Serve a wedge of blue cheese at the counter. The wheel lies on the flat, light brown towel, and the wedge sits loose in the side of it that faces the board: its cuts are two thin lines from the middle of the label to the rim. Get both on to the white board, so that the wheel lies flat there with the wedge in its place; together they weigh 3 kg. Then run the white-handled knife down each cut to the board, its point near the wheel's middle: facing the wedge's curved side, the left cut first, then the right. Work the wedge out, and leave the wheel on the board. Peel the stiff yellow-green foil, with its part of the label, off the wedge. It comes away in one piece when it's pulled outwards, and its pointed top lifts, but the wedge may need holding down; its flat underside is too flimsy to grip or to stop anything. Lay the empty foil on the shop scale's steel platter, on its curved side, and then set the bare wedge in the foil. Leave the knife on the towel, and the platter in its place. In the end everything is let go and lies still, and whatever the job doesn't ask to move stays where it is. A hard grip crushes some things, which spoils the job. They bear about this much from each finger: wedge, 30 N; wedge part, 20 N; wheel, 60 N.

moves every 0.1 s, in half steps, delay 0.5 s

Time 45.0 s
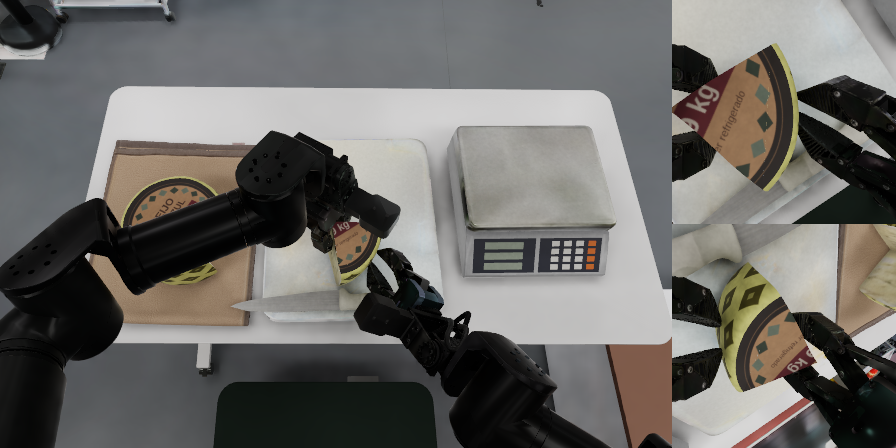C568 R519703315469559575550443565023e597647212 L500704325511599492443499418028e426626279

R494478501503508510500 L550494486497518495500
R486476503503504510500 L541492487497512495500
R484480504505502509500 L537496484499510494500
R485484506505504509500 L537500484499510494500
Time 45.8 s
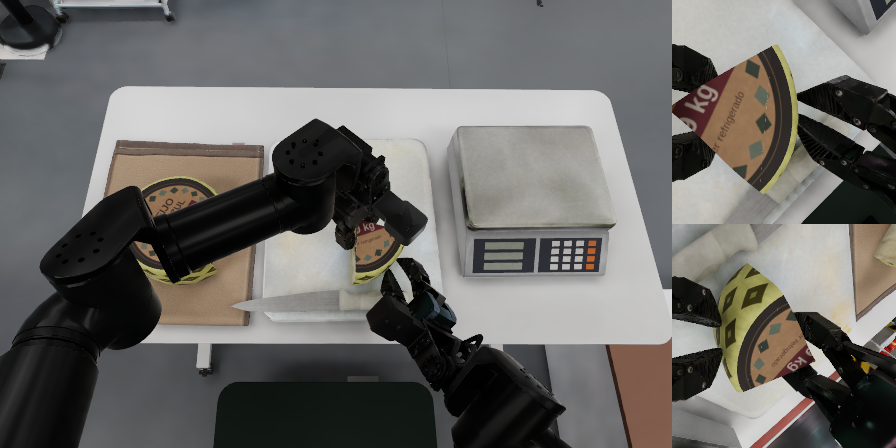C568 R527703312481558579564446556023e595649203 L510704326508599490428499431028e438624281

R485496502 L526506476497506495500
R485494502 L525504475497504495500
R485494502 L525504475497504495500
R485494502 L525504475497506495500
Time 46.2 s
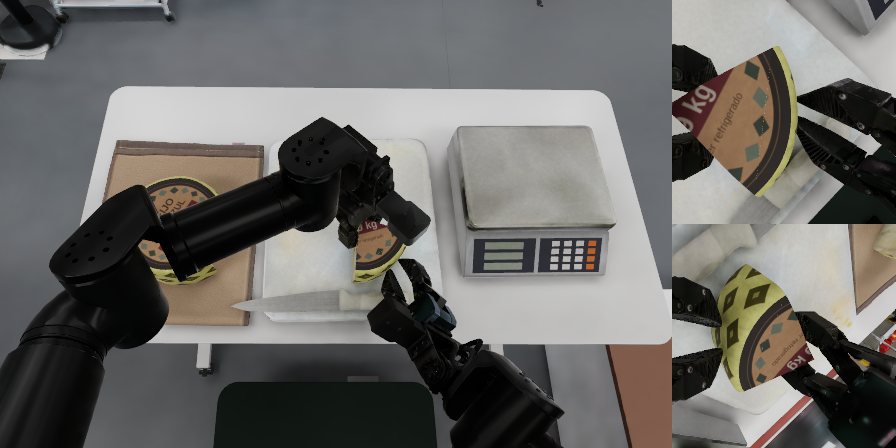C568 R527703312482557580566447553023e594650201 L511705327508599490426499433028e440623281

R485494502 L525504475495506496500
R485494502 L525504475495506496500
R485494502 L525504475497506495500
R485494502 L525502475497506495500
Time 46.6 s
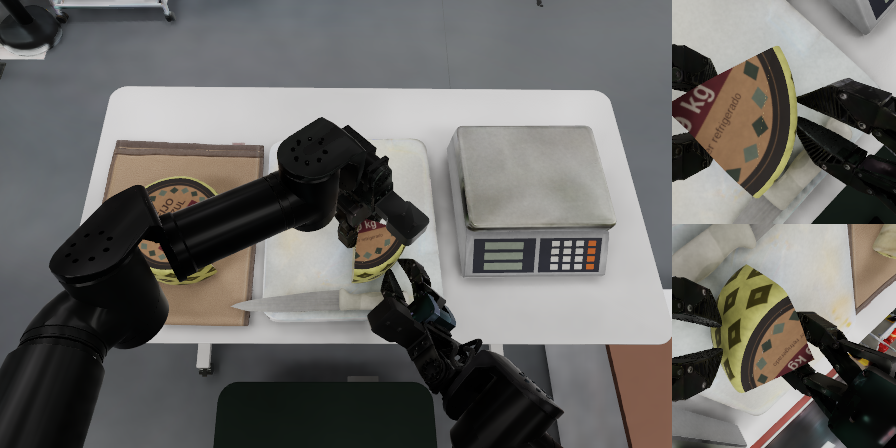C568 R527703312482557580566447553023e593650201 L511705327508599490426499433028e440623281

R485494502 L525502475495506496500
R485494502 L525502475495506496500
R485494502 L525502475495504496500
R485494502 L525502475497504495500
